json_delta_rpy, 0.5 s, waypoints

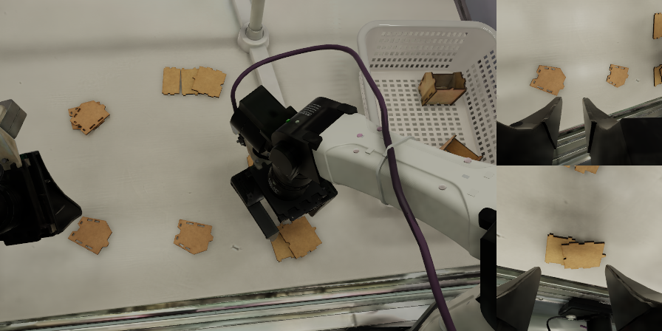R 196 -123 47, 0 0 -100, 51 -86 0, 73. L 189 196 131, 55 -32 -77, 3 -92 40, 23. Camera 21 5 719, 37 -9 -93, -2 -100 9

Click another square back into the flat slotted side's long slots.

{"right": {"position": {"x": 1.1, "y": -9.6, "z": -5.8}, "rotation": {"roll": -0.1, "pitch": 0.1, "yaw": -1.4}, "grip": 0.85}, "left": {"position": {"x": -1.1, "y": 2.5, "z": -10.7}, "rotation": {"roll": 1.7, "pitch": 0.3, "yaw": 0.9}}}
